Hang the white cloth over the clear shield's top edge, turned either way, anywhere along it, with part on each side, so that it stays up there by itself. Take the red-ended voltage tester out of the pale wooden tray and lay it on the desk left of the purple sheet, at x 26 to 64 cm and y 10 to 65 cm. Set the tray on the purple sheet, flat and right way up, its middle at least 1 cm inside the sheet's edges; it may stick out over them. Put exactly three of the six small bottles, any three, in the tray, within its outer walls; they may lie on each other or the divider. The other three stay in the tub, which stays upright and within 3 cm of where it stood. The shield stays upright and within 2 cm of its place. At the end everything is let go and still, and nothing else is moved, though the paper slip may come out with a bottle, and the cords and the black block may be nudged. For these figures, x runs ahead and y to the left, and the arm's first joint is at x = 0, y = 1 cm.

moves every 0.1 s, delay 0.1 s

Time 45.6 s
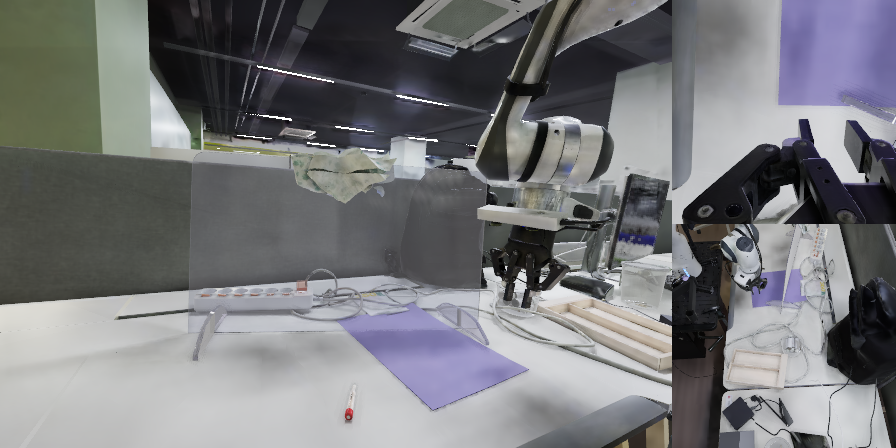C507 R593552382490599498453497588033e577406302

R531495520496511501500
R532496523496511501500
R532497525496510501500
R536496529495511502500
R530497524495509501500
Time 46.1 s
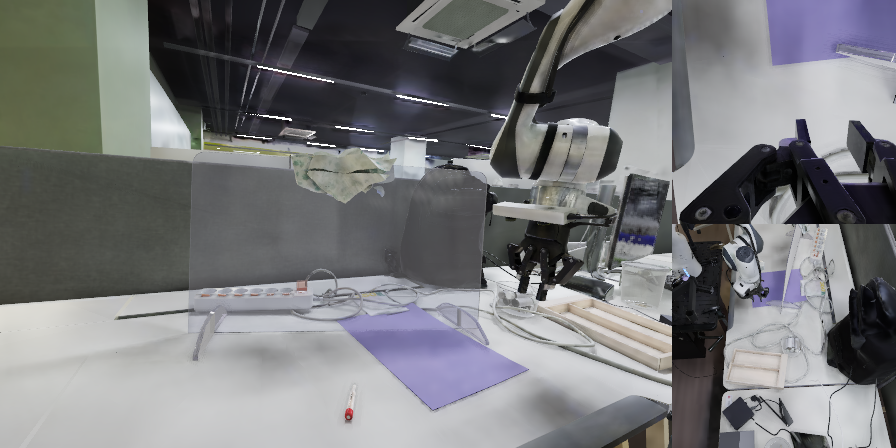C507 R606550389488599499465497593036e579409308

R531498527496506501500
R531499529496504500500
R534499534496502500500
R527500528496501500500
R528501530497501501500
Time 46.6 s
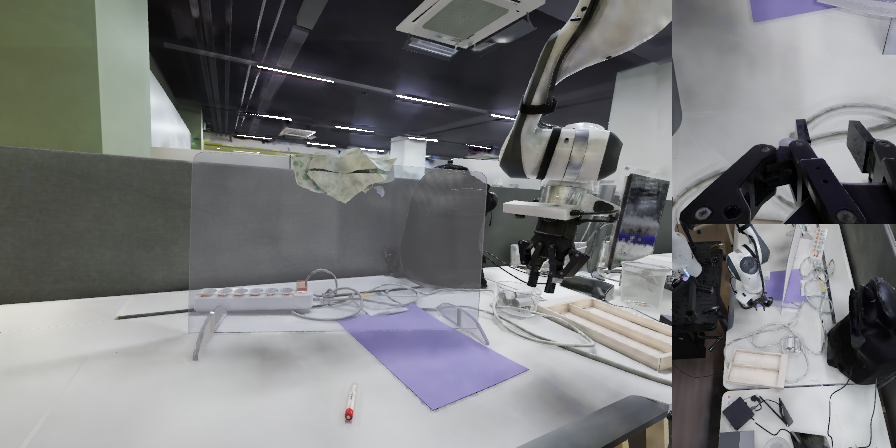C507 R618550399487599499470498596036e581414315

R528502533497500501500
R531501538497500501500
R525501531497500501500
R524502534497500501500
R524503536497500501500
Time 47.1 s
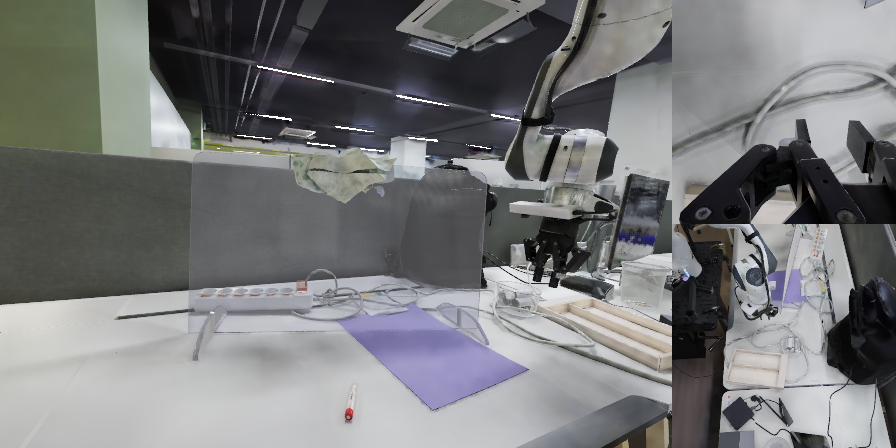C507 R628550409487599499471498596036e584421324

R526503541497500501500
R521503534497499501500
R522504536497499501500
R522505538497499501500
R525504542497500501500
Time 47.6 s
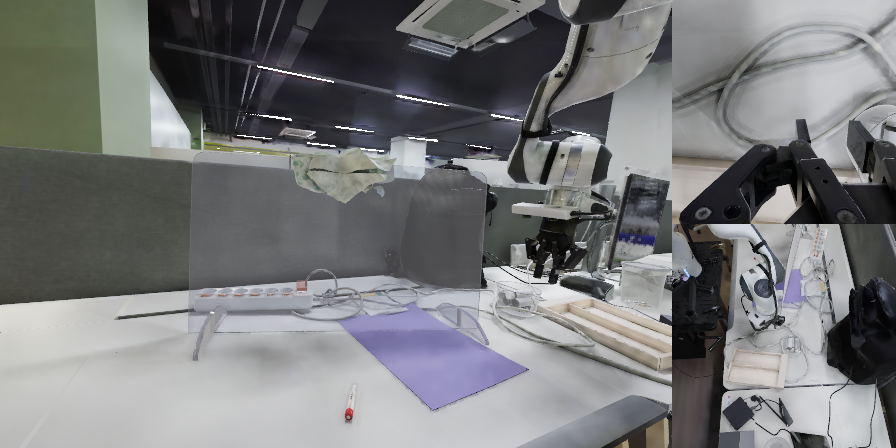C507 R637551420487599498471498596036e589430331

R520503535497500501500
R516506537497500500500
R511507538497500500500
R508506539497501500500
R506506536497502500500
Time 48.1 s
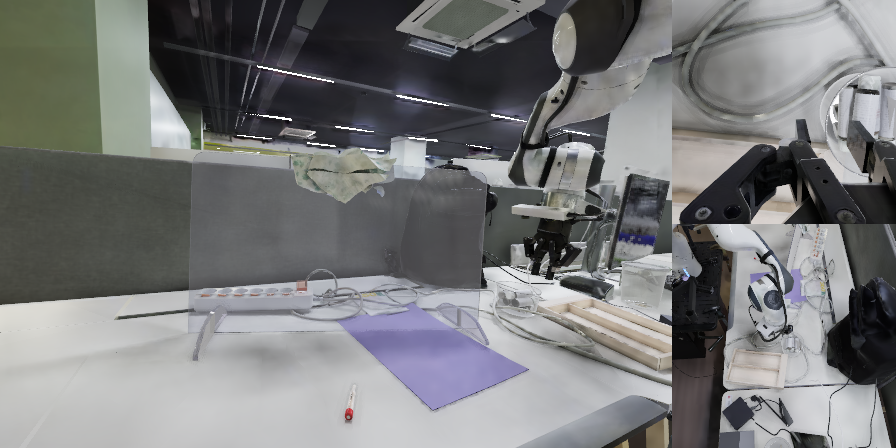C507 R644552433487599499469497595036e594442338

R505505529496502500500
R502505524496502500500
R500504521496503500500
R499503518497503499500
R498502515497503499500
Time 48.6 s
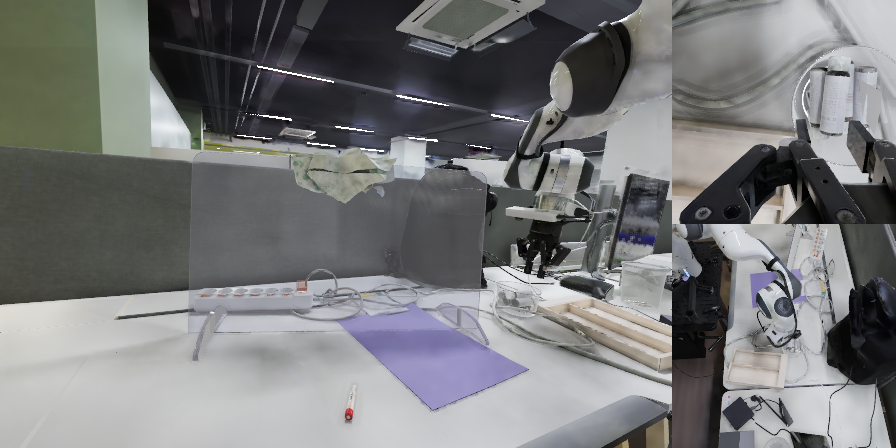C507 R646554442486599498469497595036e599453342

R497502513497503499500
R497502511496503500500
R497502511496503500500
R498501508497502499500
R498501506497502499500
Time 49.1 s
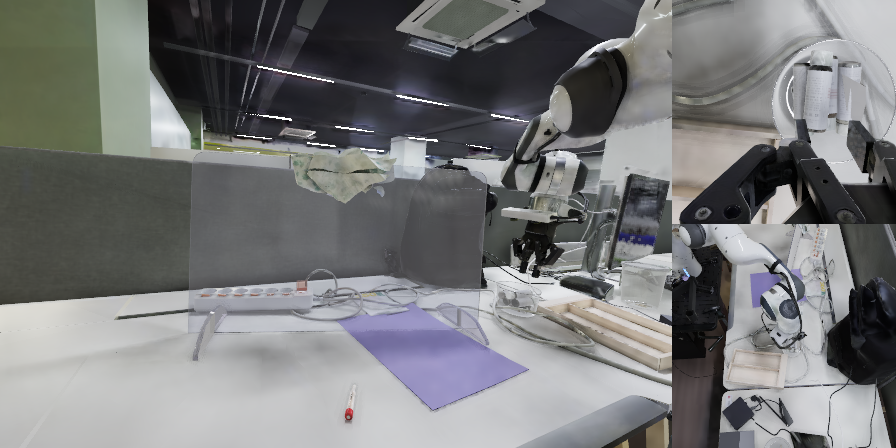C507 R645555446486599498469497595036e601459344

R497500502496503499500
R496499501496503499500
R496498500496503499500
R497499499496503499500
R498499499497502499500
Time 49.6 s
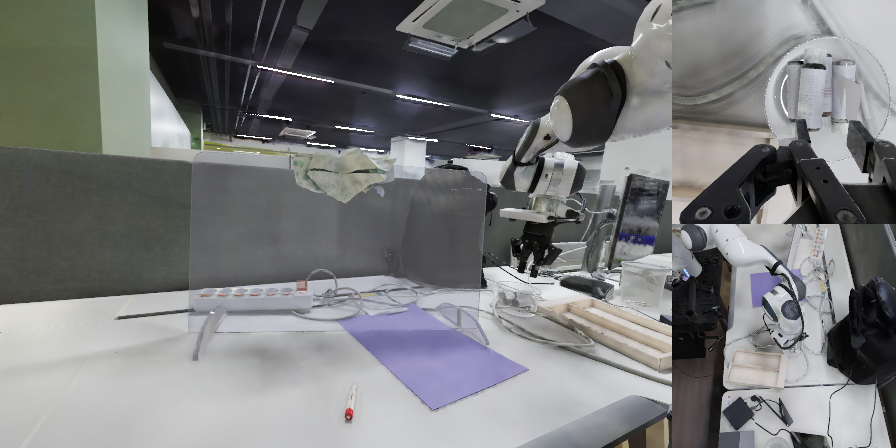C507 R645555447485599498470498595036e601463344

hold
R503500498
R503500498
R502500498
R501500498
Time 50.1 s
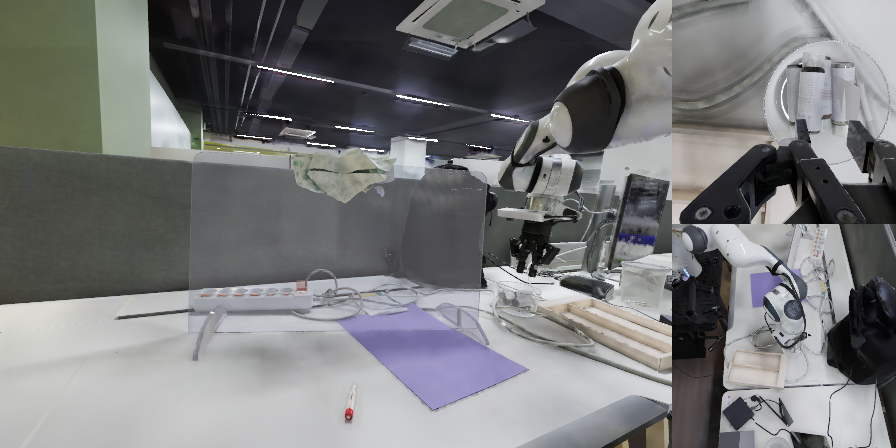C507 R645555447486599496471500596036e602464344

hold
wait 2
R494510497500502501500
R489521494499504503500
R486531494499504503500
R485538496500503503500
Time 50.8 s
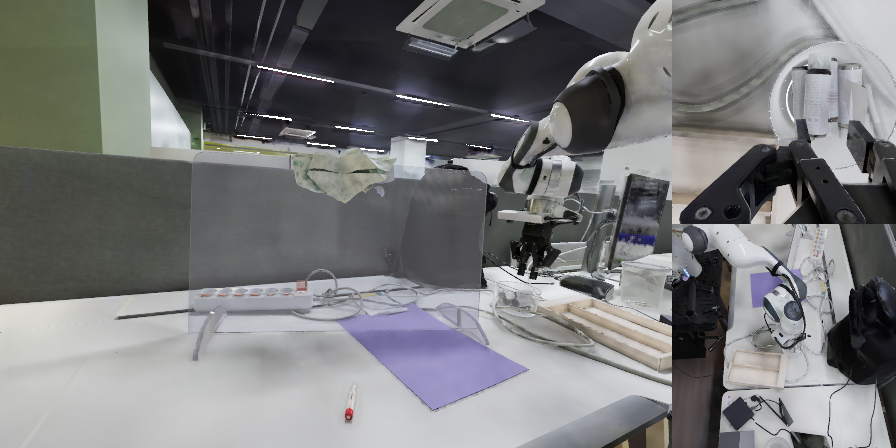C507 R644558446485599494473502596036e602465344

R488537500502502502500
R490533502503502501500
R492525504503502501500
R493517505503502501500
R494510506503502501500
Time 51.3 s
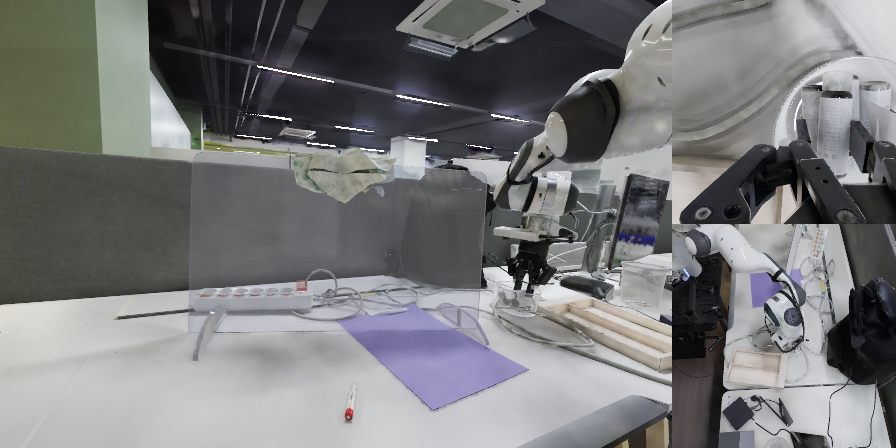C507 R641570444484598492474503596036e601468345

R495505506504501501500
R495503506504501501465
R495503506503501501465
R495503505503501502468
R495503503503501502477
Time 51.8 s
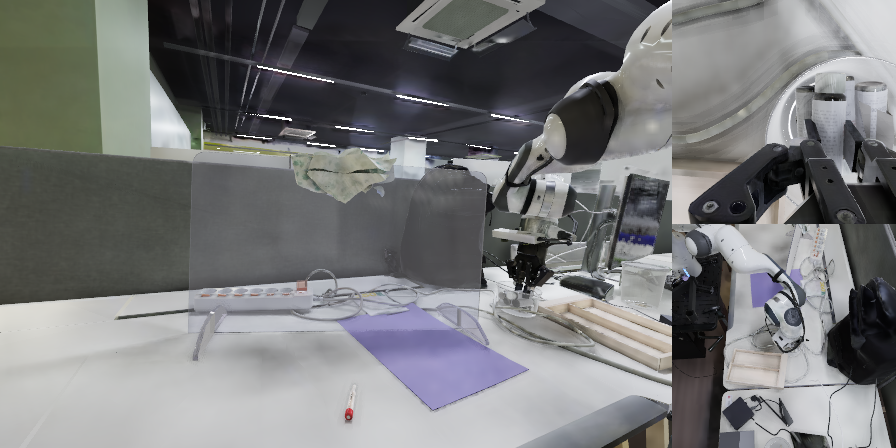C507 R641571444485599493474503596023e601469345

R496503503502501502478
R497503502502501501478
R498503500
R498503500
R498503499
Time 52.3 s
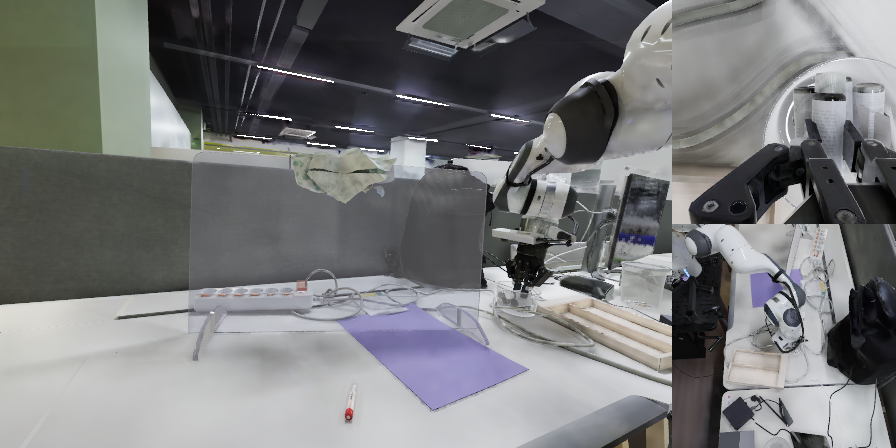C507 R640571445483598495475500597022e601469345

R498503499
R498493499
R498484499
R499473499
R499462499
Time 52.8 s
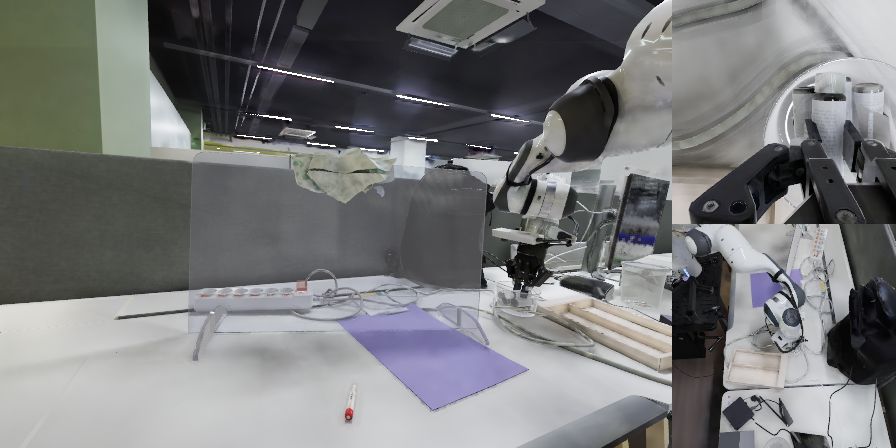C507 R640570445483598496476500597022e601468345

R501456498
R502456496
R502466493497499500490
R502477490496499500490
R503486489496499500490
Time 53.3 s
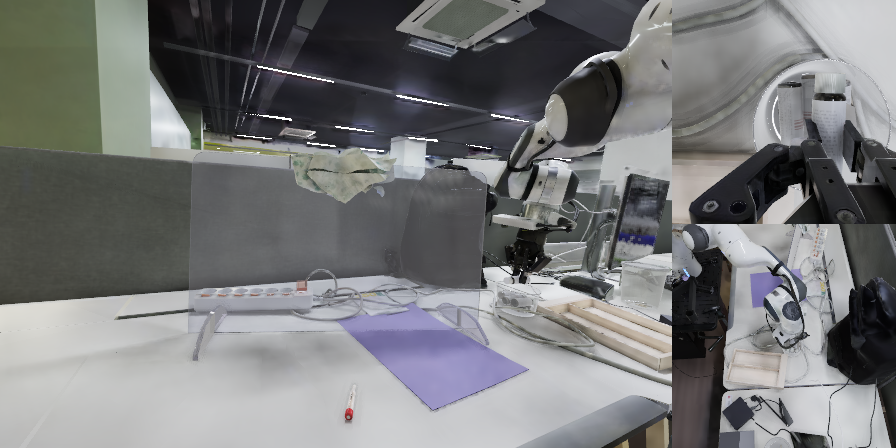C507 R640560448483598499476497597022e600463345

R503490489496499500490
R503490489496499499490
R504489490496499499490
R504489492497499499490
R503491494
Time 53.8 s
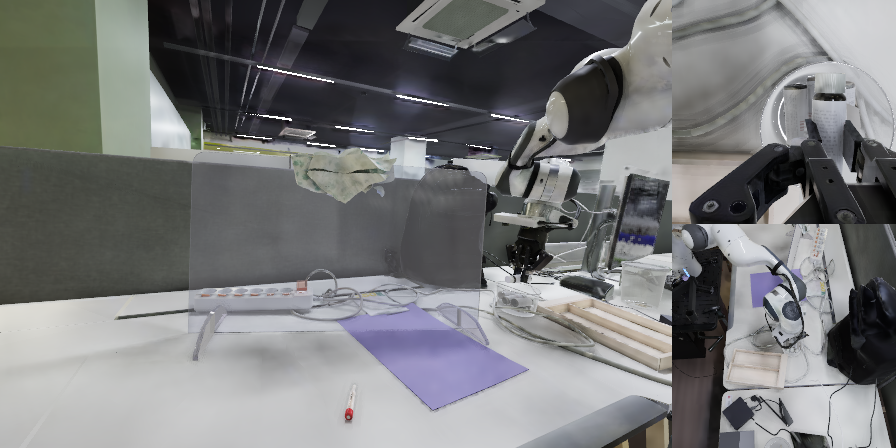C507 R640559446482598497476498597022e600462344

R502495497
R500499498
R500502499
R500503500
hold
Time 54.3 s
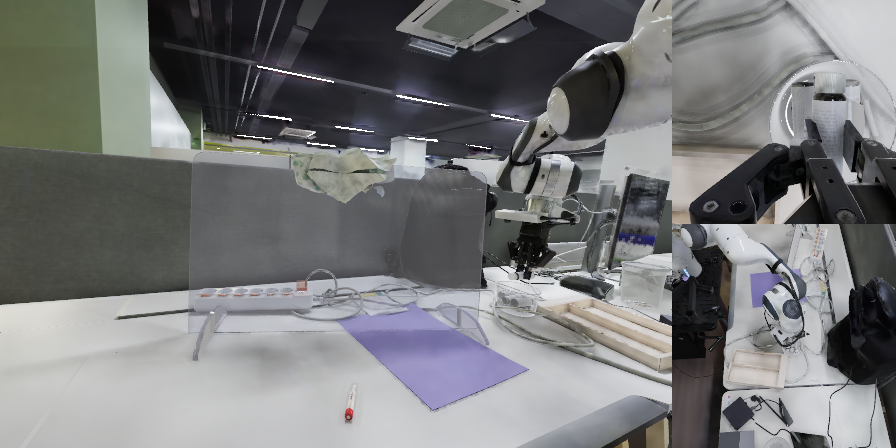C507 R640557445483598495475500597022e600460344

hold
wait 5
R510501496500492499490
R519501491500485498490
R527500486500478497490
R532500483499474498490
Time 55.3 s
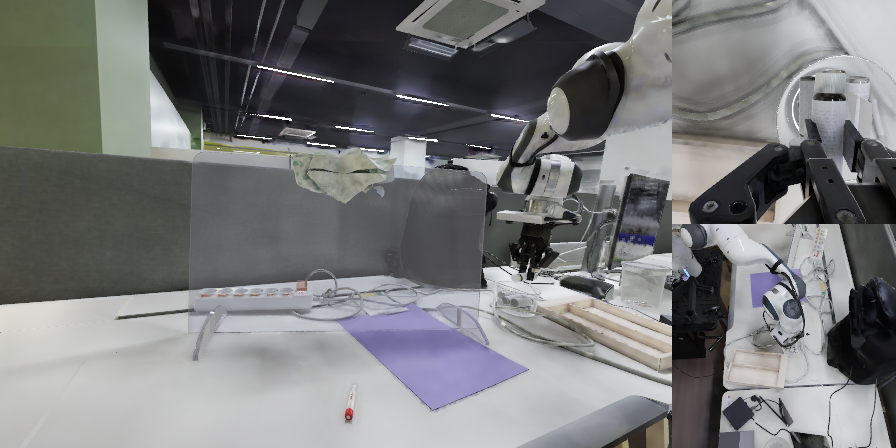C507 R643557444486599493467502595022e600460344

R533502481499472498490
R532503481499472499490
R529506483499472499490
R525509484499471499490
R522513486499471498490
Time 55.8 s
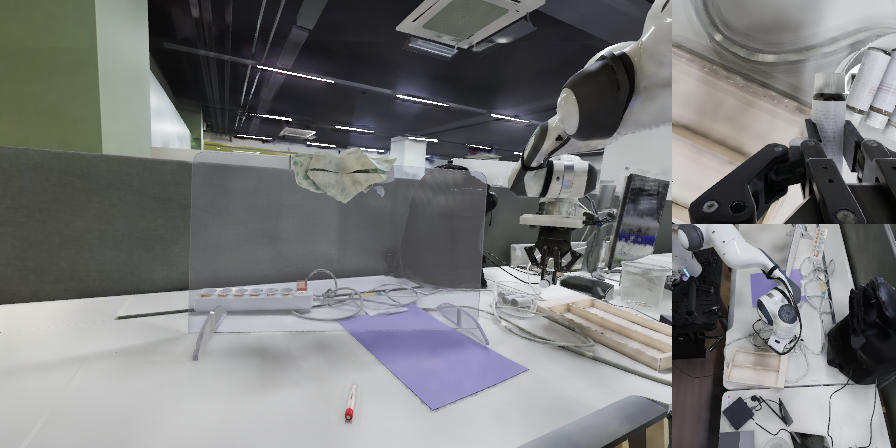C507 R655558437493599488439505579022e603460343

R520516489499471498490
R519519492500471498490
R518520493501471498490
R517522495501471498490
R515523496501470498490
